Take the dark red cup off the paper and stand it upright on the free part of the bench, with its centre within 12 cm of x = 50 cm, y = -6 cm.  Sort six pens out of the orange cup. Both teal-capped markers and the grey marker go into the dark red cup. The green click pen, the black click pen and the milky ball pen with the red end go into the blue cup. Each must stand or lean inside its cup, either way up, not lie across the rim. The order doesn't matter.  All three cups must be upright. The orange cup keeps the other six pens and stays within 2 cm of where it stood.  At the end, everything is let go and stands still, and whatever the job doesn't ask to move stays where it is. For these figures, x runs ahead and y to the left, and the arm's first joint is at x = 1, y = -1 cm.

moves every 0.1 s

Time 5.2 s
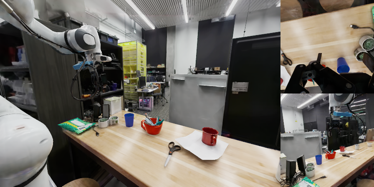C511 R443531412509599505430503571088e403460293

R510503500500501500460
R520505501500501499460
R535508501500502498460
R546511502500502498466
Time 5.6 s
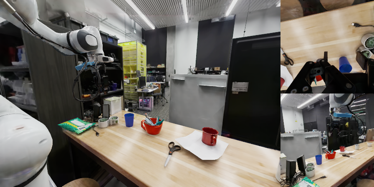C511 R446532412509599505431503573065e403460294

R551512502500501497475
R552513502500501497485
R552513502500501497495
R552512502500501497500
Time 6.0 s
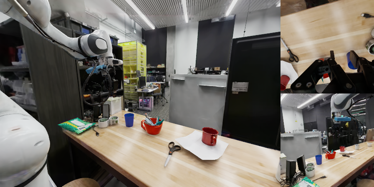C511 R460536412511599504434504575040e406459299

R539508502
R540508502
R542507503500500497500
R549507503500501497500
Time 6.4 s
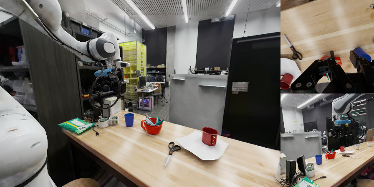C511 R473540412513599504436505577040e409457303

R540505503
R542506504500500497500
R544506505500500497500
R550507505500500497500
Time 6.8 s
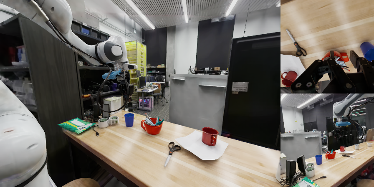C511 R483543412515599505438506578040e412457307

R541505504
R543506504499500498500
R545507505499500497500
R551507505500500497500
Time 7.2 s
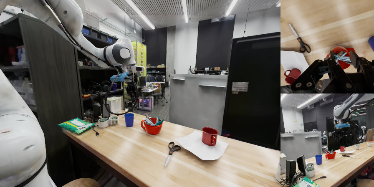C511 R495546412517599504439507579040e417456313

R542506505
R544506504500500497500
R546507504500500497500
R550507504500501497500
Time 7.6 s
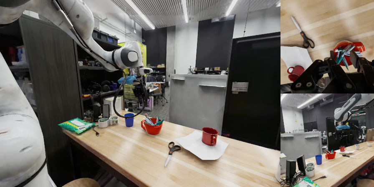C511 R507549413518598505441507581040e423456317

R541505504
R544506504499500497500
R546507505499500497500
R551508505499500497500
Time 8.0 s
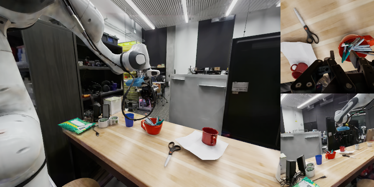C511 R518552413520598504443508582040e429457322

R543506504
R545507504500500497500
R547507505500500497500
R552508504500500496500
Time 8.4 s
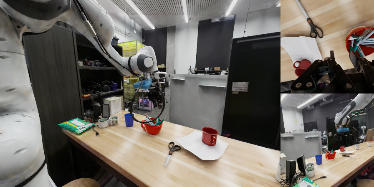C511 R527554413521598504445508583040e434458326

R543506504499500497500
R545507504499500497500
R547507505500500497500
R552508505500500497500
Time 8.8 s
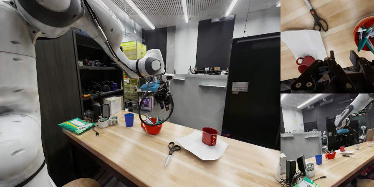C511 R539557414523597504447509584040e441461331

R544506503
R546507503499500497500
R548508504500500497500
R553508505500501496500
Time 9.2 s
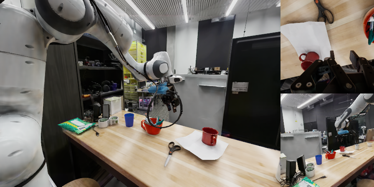C511 R552560414525597504449509585040e449464336

R544506504500500497500
R546507504499500497500
R548507504499500497500
R553508505500500497500
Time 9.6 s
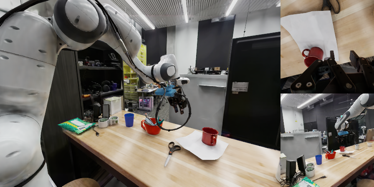C511 R563563414527596504451510587040e455469340

R544506504500500497500
R546508504
R548508505500500497500
R553509505500500497500
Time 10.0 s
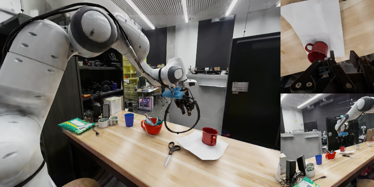C511 R573566414528596504452511587040e462473343

R543507504
R544510504500500498500
R545512505500500498500
R548514505500501498500
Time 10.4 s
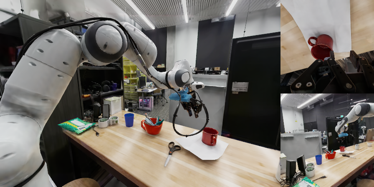C511 R586570414531595503455512588040e469481346

R541512505
R535515504
R529515504
R525515504
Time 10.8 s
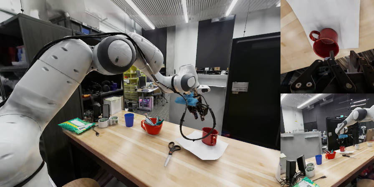C511 R594574415533594503456513589040e475488349

R521513503500499500500
R518510503
R515507503
R512503502
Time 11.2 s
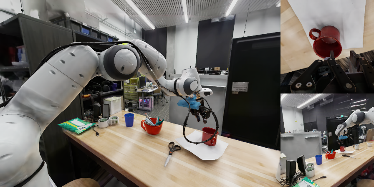C511 R599579415533594503456513589040e479493350

R510503502
R508504501
R508505501
R508506501
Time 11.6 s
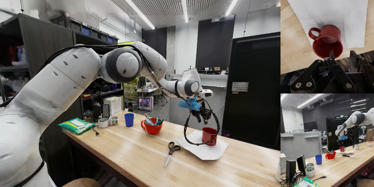C511 R600581416533594503456513589040e480496351

R507505501
R506502501
R505500501
R505498501
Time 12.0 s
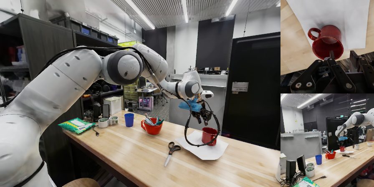C511 R601583416533594502456513589040e481497351

R504497501
R504497500
R503498500
R502499499
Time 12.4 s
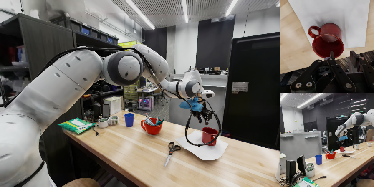C511 R602582416533594504455512589040e481498351

hold
hold
hold
hold
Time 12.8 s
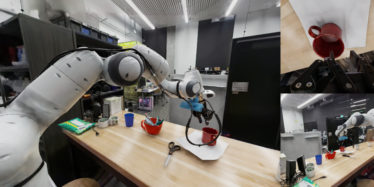C511 R602582416533594503455512588040e481498351

hold
R500503502
R500507503
R502512505
R503516508
